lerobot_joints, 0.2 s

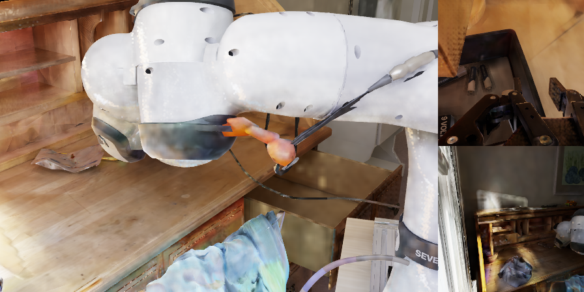R joints 32 82 -69 -106 32 146 -102, 503 -451 247, -24 -75 -62, -94 33 -3, 38. Camera 108 661 715, 26 -88 -40, -96 -28 0
{"j1.pos": 31.8, "j2.pos": 81.5, "j3.pos": -68.9, "j4.pos": -106.2, "j5.pos": 31.8, "j6.pos": 145.8, "j7.pos": -101.6, "grip.pos": 43}

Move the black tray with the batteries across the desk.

{"j1.pos": 32.3, "j2.pos": 80.9, "j3.pos": -69.7, "j4.pos": -107.2, "j5.pos": 32.7, "j6.pos": 146.5, "j7.pos": -100.5, "grip.pos": 43}
